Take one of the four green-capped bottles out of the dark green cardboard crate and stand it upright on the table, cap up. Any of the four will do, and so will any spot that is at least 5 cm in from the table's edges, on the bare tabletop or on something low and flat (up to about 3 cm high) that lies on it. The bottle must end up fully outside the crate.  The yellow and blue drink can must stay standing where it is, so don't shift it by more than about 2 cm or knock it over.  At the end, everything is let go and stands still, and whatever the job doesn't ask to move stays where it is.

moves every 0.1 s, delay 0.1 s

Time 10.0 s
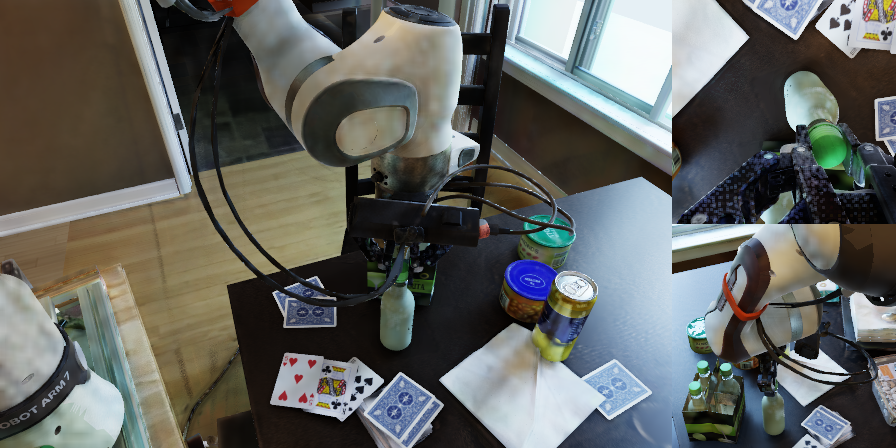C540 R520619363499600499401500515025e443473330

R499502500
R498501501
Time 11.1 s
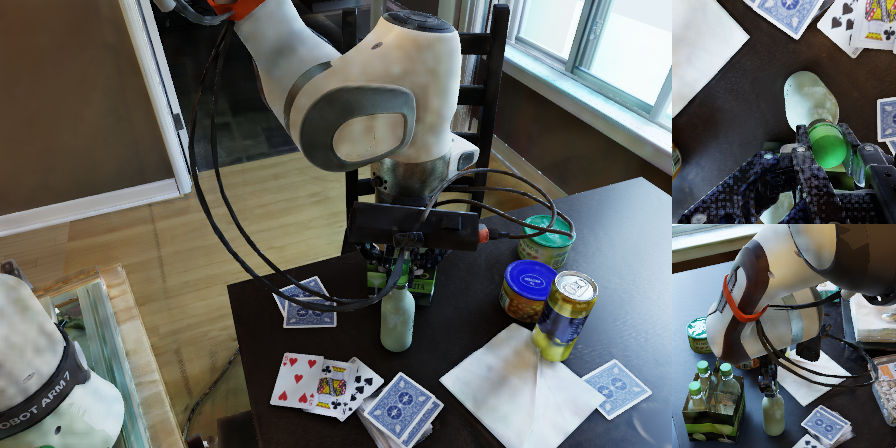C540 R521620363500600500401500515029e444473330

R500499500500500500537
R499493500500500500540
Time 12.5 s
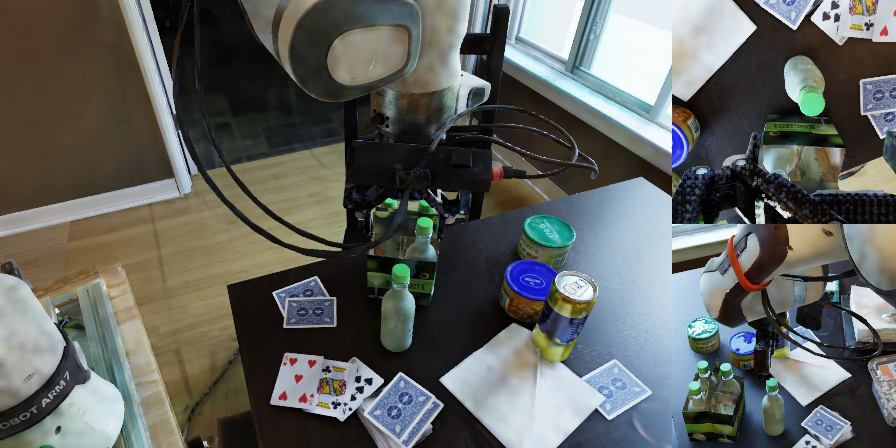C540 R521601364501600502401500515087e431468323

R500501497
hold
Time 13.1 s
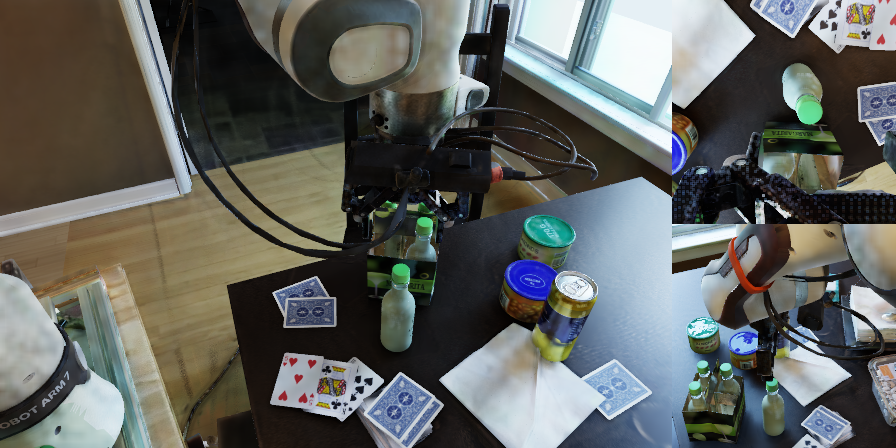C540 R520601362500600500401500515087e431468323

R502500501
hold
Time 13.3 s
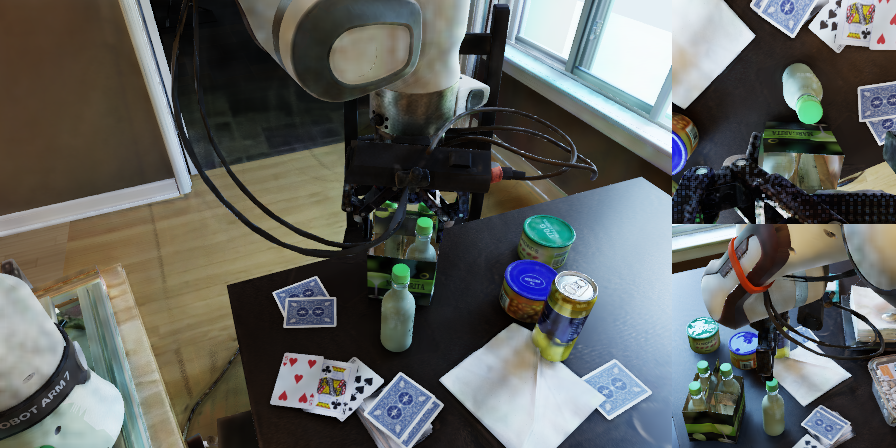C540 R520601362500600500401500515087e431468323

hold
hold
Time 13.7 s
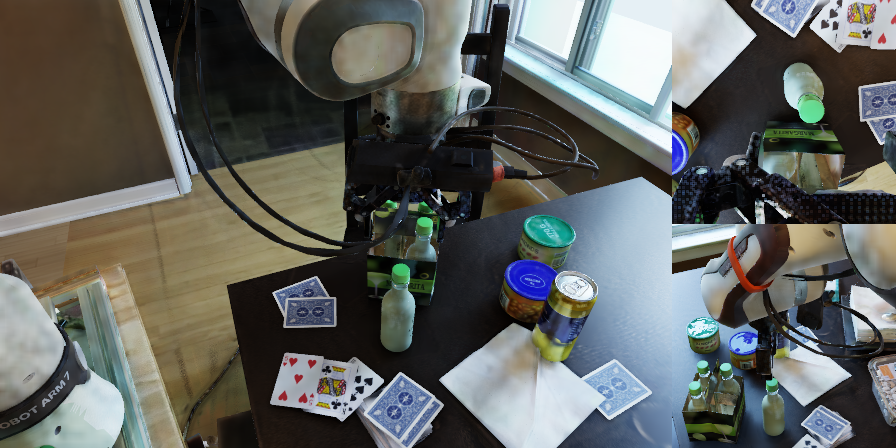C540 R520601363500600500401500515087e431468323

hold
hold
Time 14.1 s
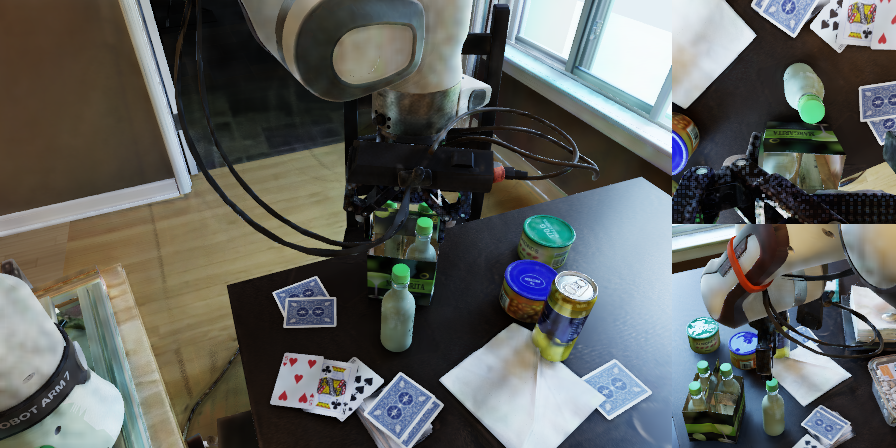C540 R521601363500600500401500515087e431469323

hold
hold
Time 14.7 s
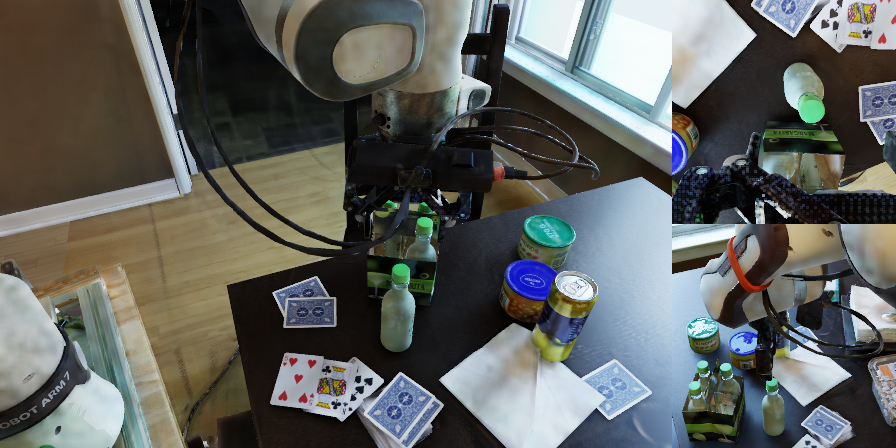C540 R521601363500600500401500515087e431469323

hold
hold
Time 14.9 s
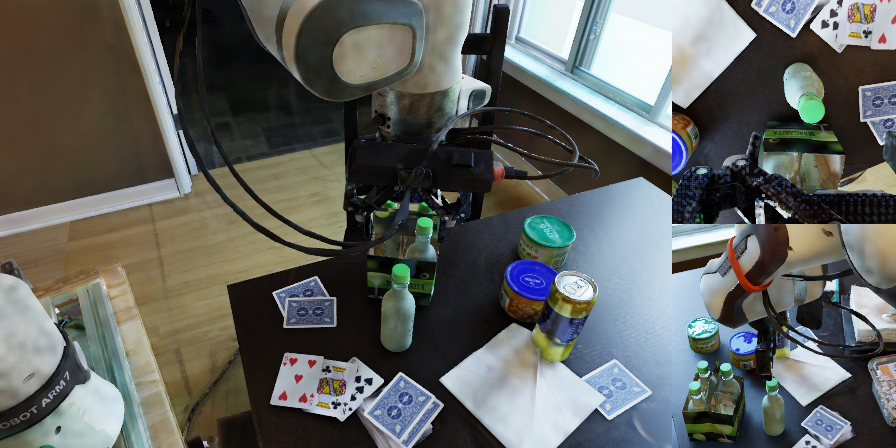C540 R521601363500600500401500515087e431469323

done
